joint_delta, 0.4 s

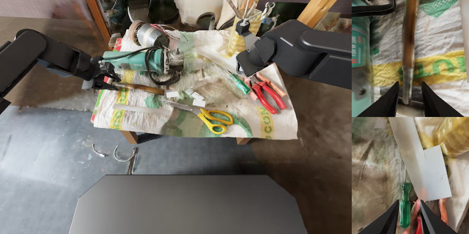R joints -67 43 85 -104 -63 -35 63, 608 -188 71, 46 5 -89, 45 -88 18, 31. L joints 47 -45 -45 78 1 -72 -4, 588 237 19, 20 -56 -81, -93 16 -34, 33. Torso joints 340. Base. Camera 219 26 431, 50 1 -87, 0 -100 -1

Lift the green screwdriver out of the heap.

R500500500500500500500499 L536449481511625475420501
